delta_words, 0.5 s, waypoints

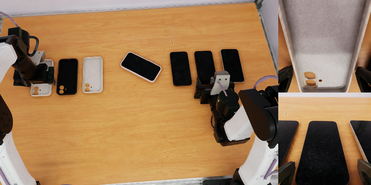R 261 793 343, -3 38 92, 100 -3 4, 87. L -379 798 337, 1 100 -4, 100 0 6, 90. Camera 816, -1 94 35, 100 1 0

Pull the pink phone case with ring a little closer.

R left 30 up 60 away 36 tipnear 5 ccw 5 tipright 3 open 5 L left 2 up 61 away 15 tipaway 9 tipleft 1 open 1
